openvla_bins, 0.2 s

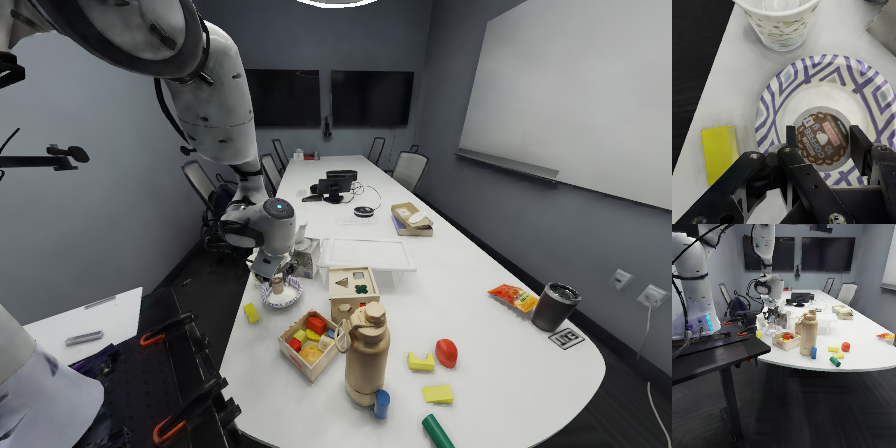R -203 196 727, -21 68 70, 88 -18 44, 44. Camera 597, -1 -89 -45

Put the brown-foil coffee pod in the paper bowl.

127 135 133 132 123 126 11
